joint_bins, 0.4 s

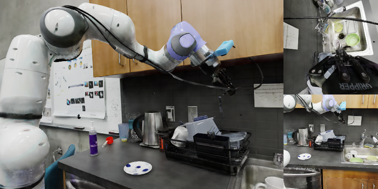R joints -9 9 -25 -97 -15 139 -106, 598 -439 369, 33 -50 -80, -91 5 -41, 18. Camera -170 -551 387, 81 59 -2, 59 -81 -5

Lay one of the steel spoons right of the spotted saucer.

126 105 127 103 128 123 137 0
